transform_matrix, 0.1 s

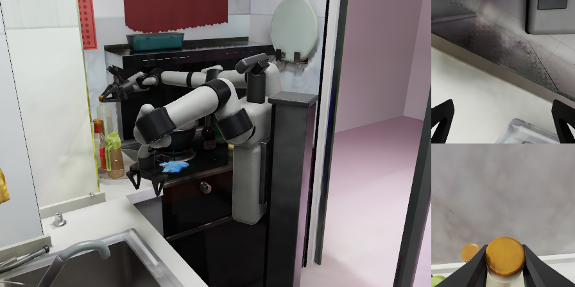R 746 -46 330, 50 79 -35, 84 -54 -1, 30. L 356 173 96, 4 -1 -100, -100 3 -4, 89. Base. Camera -453 1158 725, 45 -82 -34, -88 -48 0
right matrix: 0.190 0.844 0.502 0.746 0.289 -0.537 0.793 -0.046 0.939 -0.005 -0.345 0.330; gripper: 0.030
left matrix: -0.029 -0.999 0.038 0.356 -1.000 0.029 -0.012 0.173 0.011 -0.038 -0.999 0.096; gripper: 0.089
base: 0.000 0.000 0.000

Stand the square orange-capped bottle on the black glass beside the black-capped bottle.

right matrix: 0.183 0.857 0.481 0.733 0.295 -0.515 0.805 -0.049 0.938 -0.005 -0.347 0.330; gripper: 0.000
left matrix: -0.029 -0.999 0.037 0.356 -1.000 0.029 -0.013 0.173 0.012 -0.037 -0.999 0.096
base: 0.000 0.000 0.001
